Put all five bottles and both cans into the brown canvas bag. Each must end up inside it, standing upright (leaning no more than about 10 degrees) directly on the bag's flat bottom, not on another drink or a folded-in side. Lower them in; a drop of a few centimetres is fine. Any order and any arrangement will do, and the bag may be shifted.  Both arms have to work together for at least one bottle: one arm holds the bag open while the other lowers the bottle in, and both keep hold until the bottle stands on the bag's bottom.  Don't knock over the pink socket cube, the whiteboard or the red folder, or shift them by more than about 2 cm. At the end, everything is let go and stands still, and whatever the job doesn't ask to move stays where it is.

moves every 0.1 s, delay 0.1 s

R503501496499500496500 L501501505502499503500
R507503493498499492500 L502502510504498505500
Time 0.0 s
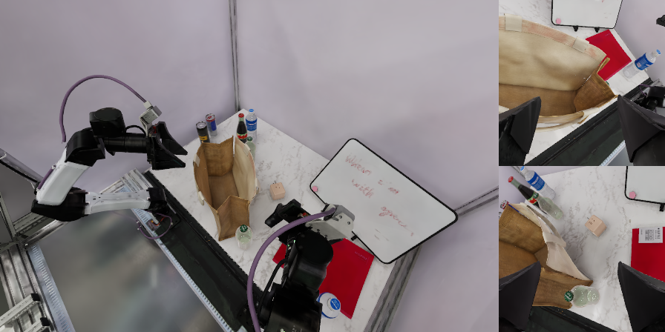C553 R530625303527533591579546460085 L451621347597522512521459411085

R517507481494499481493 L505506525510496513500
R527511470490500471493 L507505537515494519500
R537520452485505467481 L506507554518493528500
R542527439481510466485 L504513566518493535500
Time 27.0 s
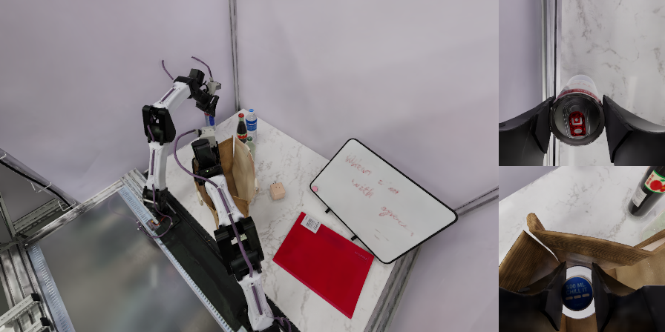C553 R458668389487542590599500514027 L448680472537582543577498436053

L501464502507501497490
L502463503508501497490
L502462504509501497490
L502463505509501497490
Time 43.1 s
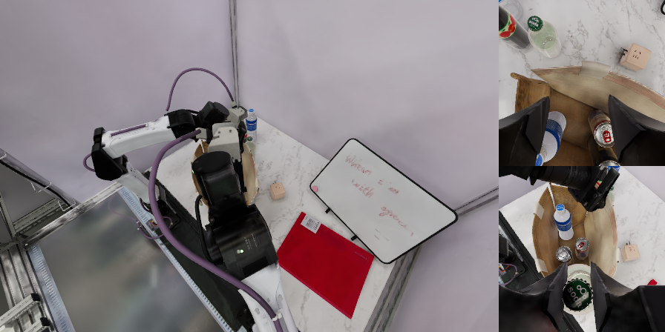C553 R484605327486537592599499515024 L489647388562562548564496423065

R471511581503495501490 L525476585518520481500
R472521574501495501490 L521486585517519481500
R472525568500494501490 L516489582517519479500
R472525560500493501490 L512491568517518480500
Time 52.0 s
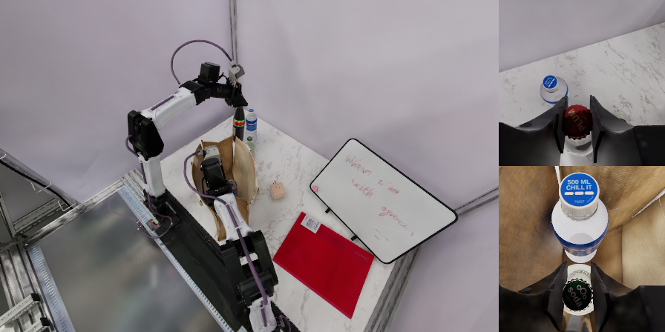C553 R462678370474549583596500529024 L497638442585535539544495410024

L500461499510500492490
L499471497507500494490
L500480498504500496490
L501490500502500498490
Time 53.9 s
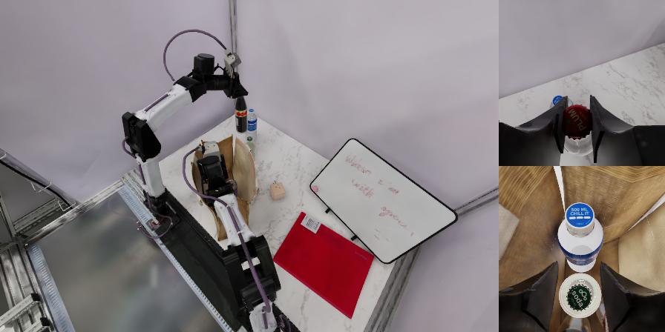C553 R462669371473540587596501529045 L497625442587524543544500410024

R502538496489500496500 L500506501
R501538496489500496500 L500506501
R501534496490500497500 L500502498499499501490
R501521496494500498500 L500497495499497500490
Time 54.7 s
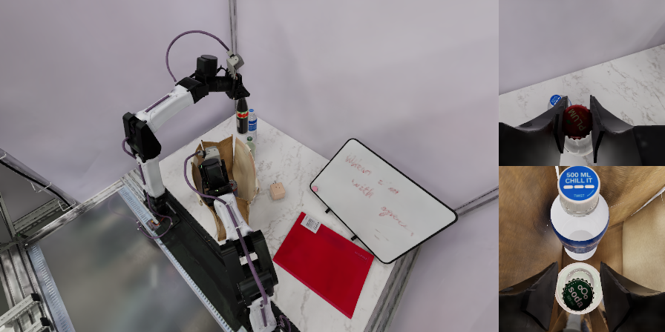C553 R463679370475551582596500529045 L499625440585526547548501412024

R511428499503503501500 L475417441507483487490
R525426492502505500500 L470411438509484485490
R545432474498508498500 L466417439509487484490
R561435462496511497500 L465428442508489485490
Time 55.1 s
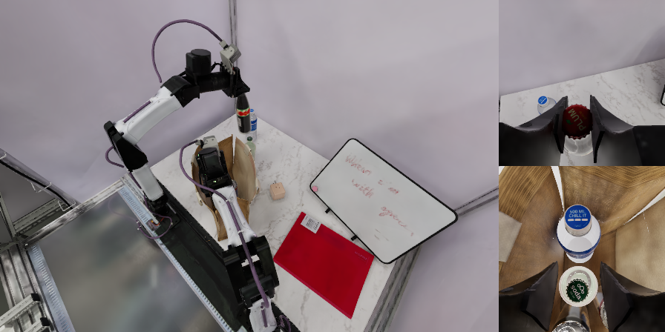C553 R464665370476552582596499529045 L497605419582515555555502417024

R564436448496511498505 L464441441506492487490
R559437438496509499505 L463451438504495489490
R550443429496507500509 L464469436501499493490
R544450424495506501506 L466485434499503497490
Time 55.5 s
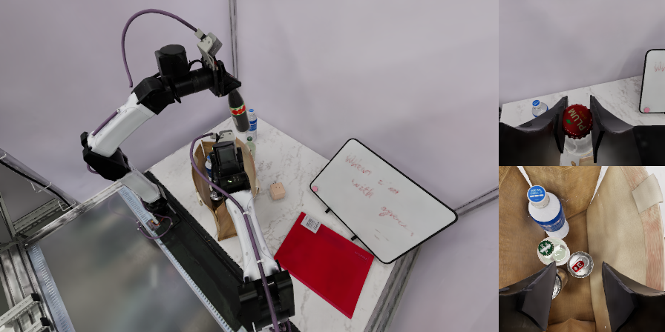C553 R482649357485556581598498519050 L490587397583502555555502417024

R540457422496505501508 L475511437497507504490
R538463420496504501505 L485534440496511511490
R535468421498504501500 L503552442496515516490
R533473422500503501500 L517561443497519518490
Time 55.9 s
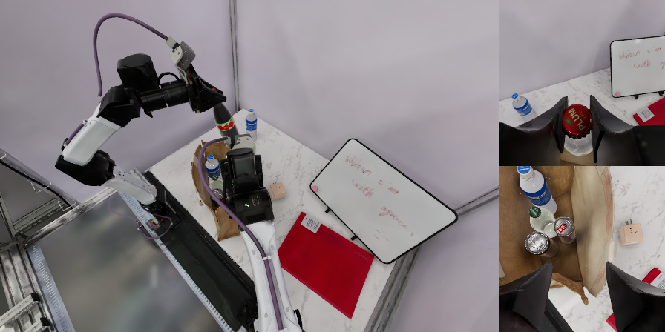C553 R497632332490557582599499512059 L482588369592505539539502408024

R526481432501502501500 L527560442497521515490
R521489441500501501500 L531555441497523511490
R513496459499500500500 L526546445497522506490
R508502473 L522537450496520502490
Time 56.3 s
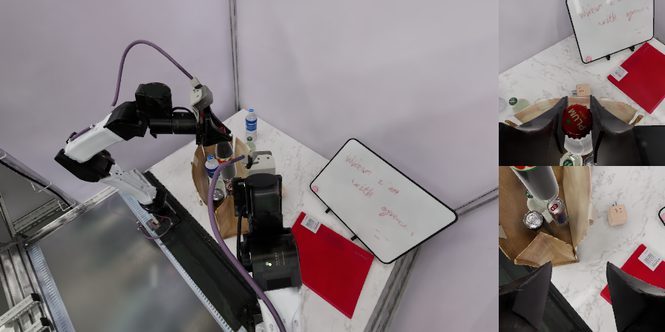C553 R505623315493553585600501508059 L488607352596524517517505402024

R503506487 L516526466496514497490
R501507494 L511519479497508494490
R500505497 L508510491498503492490
R500503498 L506503497499500491490
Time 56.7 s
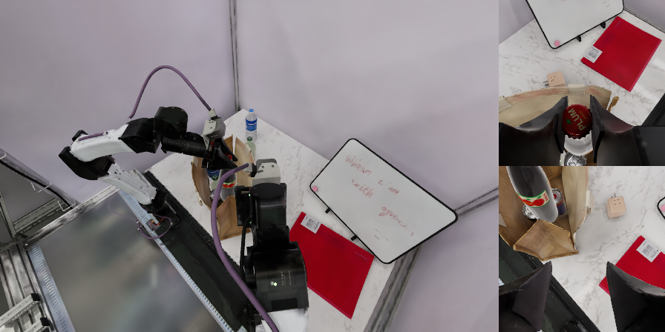C553 R506624310492554584600501508059 L491621341595531500500501400024

R501503499 L506494500499499491490
R501503499 L507489501499499492490
R501502500 L506488501499499493490
R500499500 L506489501499499494490
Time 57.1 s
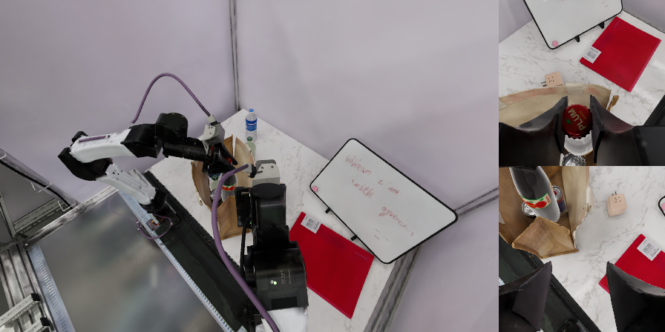C553 R506625310492556583600501509059 L491623340596529500499501400024

R500497500 L505490501499499494490
R500497500 L505491501499498495490
R500497500 L505492501499498495490
R500498501 L503495501499499496490
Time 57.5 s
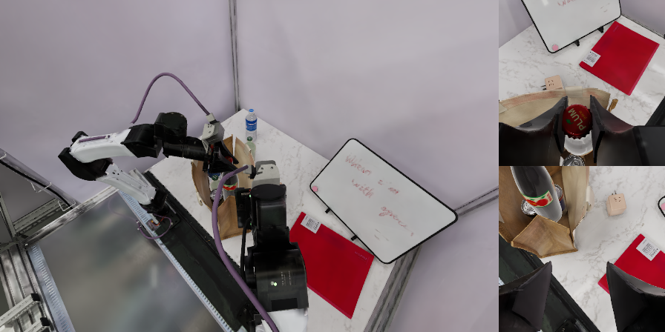C553 R506625309492555583600500510059 L492622340597526500499501400024

L502498501
L501499501
L501497501
L501495501
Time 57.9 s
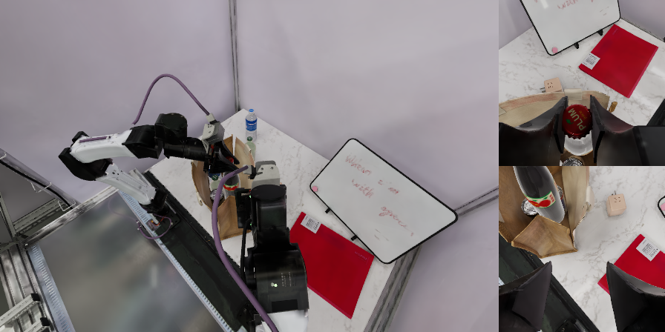C553 R506625309492555583600500510059 L492622340597525500499500400024

L501495501
L501495501
L501495501
L501495501
L501495501
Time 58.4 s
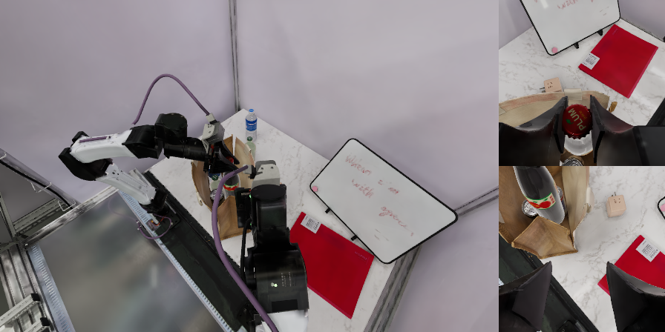C553 R506624310492555583600500510059 L492622340597525500499500400024

L501495500
L502501500
L503507501
L503521502
L504535503
L500544506
L498545508
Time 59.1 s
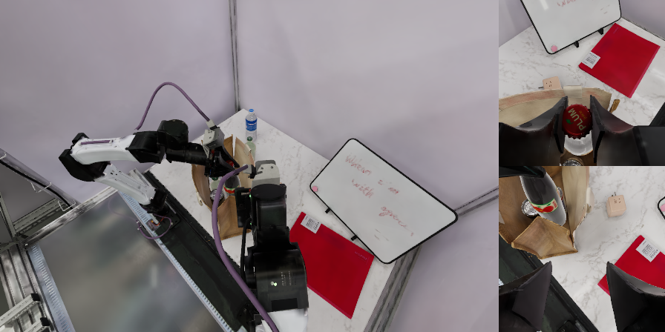C553 R506625310492555583600500510059 L492631340597525500500500400024

L498541507
L499536505501501496490
L503534502501501495490
L505536500501501496490
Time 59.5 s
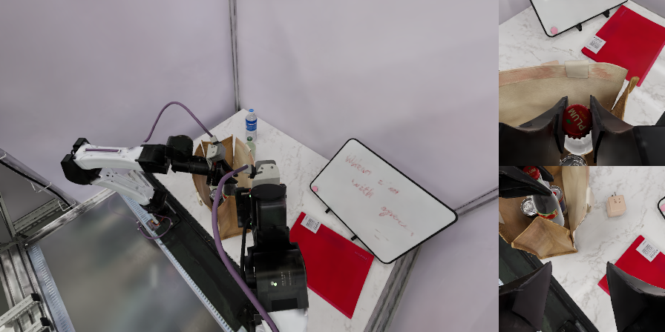C553 R506625310492555583600500510059 L490645342596527501501499400024

L506531500501501497490
L506524500501501496490
L505514501501501496490
L505510501501501496490
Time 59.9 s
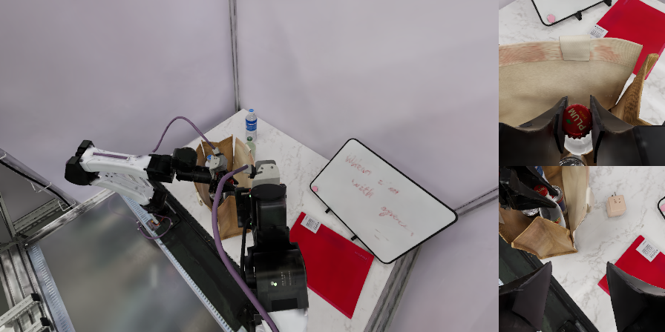C553 R506625310492555583600500510059 L490657342596527501501499400024

L504504501501501496490
L504501500501501497490
L503500500
L503499500
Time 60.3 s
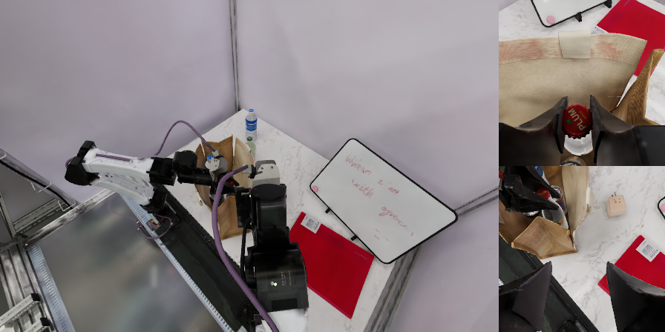C553 R506625310492555583600500510059 L491659342597524501501499400024

L502501500
L502502500
L502502500
L502502501
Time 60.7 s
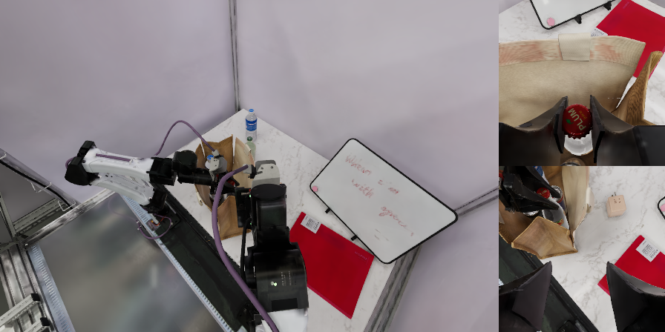C553 R506625310492555583600500510059 L491658342597524501501499400024

L502501501
hold
L502499500
L502499500
